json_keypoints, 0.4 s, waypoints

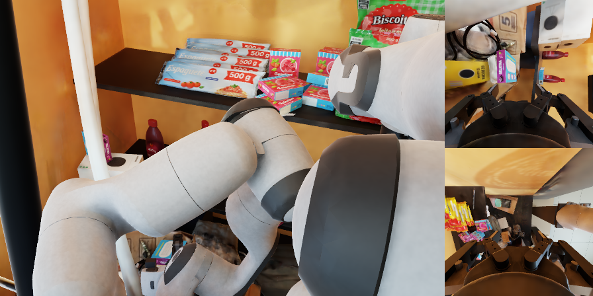R 332 -215 771, 0 0 -100, -100 0 0, 85. L 398 269 361, 83 37 -41, 38 17 91, 85. Camera -328 -134 1264, 78 29 -55, 35 -94 0
{"right": {"points": [332.6, -214.6, 891.4, 384.6, -215.3, 771.2, 279.7, -215.0, 771.5]}, "left": {"points": [298.2, 224.8, 410.3, 417.7, 278.1, 408.3, 378.1, 260.8, 313.0]}}

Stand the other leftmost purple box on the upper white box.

{"left": {"points": [281.6, 220.7, 355.8, 392.8, 276.2, 359.1, 382.7, 261.5, 296.0]}}
